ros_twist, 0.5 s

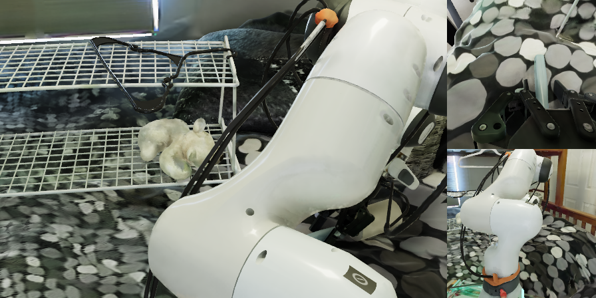R 533 165 336, -55 32 -77, 51 86 -1, 48. Camera -400 -218 1081, 73 48 -49, 55 -83 0

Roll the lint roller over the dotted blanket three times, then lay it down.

twist: {linear: {x: -0.008, y: -0.008, z: 0.145}, angular: {x: -0.35, y: -0.60, z: 0.00}}
gripper: {position: 0.089}
